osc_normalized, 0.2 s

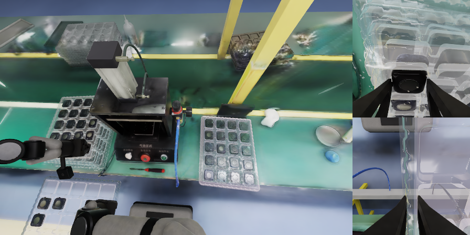R 254 90 69, -1 -1 -100, 1 100 -1, 12. L 472 270 80, 26 3 -97, -11 99 0, 42. Camera 350 -176 671, 43 7 -90, 6 -100 -5

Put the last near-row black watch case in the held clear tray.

[0.000, 0.000, 0.000, 0.000, 0.000, 0.000, 1.00, 0.004, 0.010, 0.007, -0.007, -0.007, 0.005, 0.40]
